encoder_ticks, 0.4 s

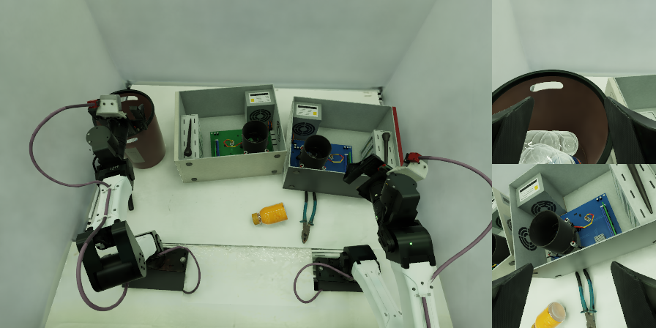R joints 9 29 50 -45 14 34, 209 -293 282, 92 -11 -38, -28 -86 -43, 88. L joints 21 64 37 32 17 -2, 384 400 301, 99 7 9, 7 -100 0, 78. Camera -170 11 990, 48 3 -88, 6 -100 0
2148,2376,2618,1537,2211,2439,88,2292,2776,2472,2416,2244,2030,78

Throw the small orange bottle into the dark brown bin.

2148,2376,2618,1537,2211,2439,88,2302,2702,2520,2276,2259,2037,79
